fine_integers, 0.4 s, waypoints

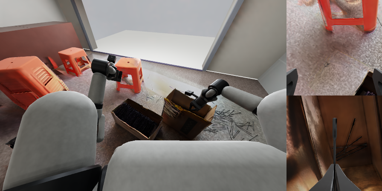R 453 -276 241, 8 25 -96, 59 -79 -15, 2. L 596 273 429, 74 11 -66, -4 -98 -21, 89. Base. Camera 63 60 774, 71 1 -71, 0 -100 0
45293,-27586,24125,-27770,-8952,-2336,174,59608,27285,42891,-27057,1785,-11948,8913,0,0,0

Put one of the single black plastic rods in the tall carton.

44572,-28187,11402,-26304,-11374,279,0,59619,27281,42883,-27044,1779,-11957,8895,0,0,1
